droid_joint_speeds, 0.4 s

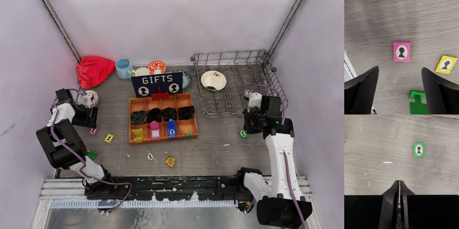R joints -9 54 56 -59 -10 -15, 214 -313 194, 56 9 -82, 18 -98 1, 0. L joints 26 94 61 -39 12 35, 298 438 73, 36 -4 -93, -17 -99 -2, 66. Camera -167 -5 978, 50 1 -87, -1 -100 -2

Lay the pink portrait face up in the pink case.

[0.00, 0.00, 0.00, 0.00, 0.00, 0.00, 1.00, 0.01, 0.03, -0.09, 0.14, 0.00, 0.01, 0.22]
